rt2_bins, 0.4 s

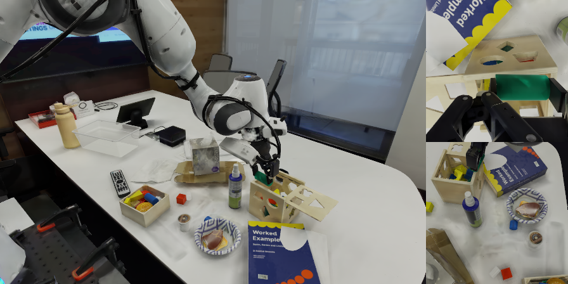R 675 -265 194, 19 -10 -98, 26 96 -5, 60. Camera 39 -579 669, 69 57 -44, 63 -77 -1

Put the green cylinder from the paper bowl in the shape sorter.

0 163 118 127 122 118 139 197
